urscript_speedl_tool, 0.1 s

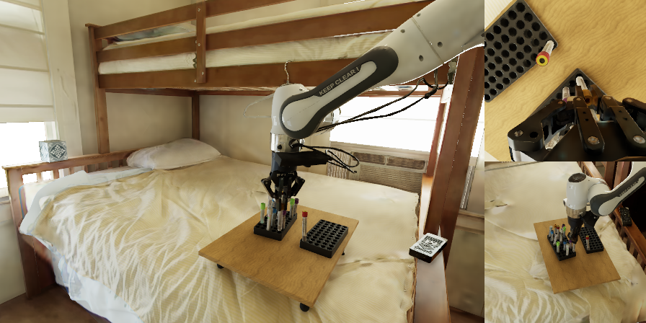R 127 296 733, 1 100 0, -96 0 -28, 15. Camera 617, 1 22 98, 100 -3 0

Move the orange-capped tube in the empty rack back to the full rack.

speedl(in_tool([0.001, 0.002, 0.016, 0.00, 0.00, 0.00]), a=5)
rq_move(255)
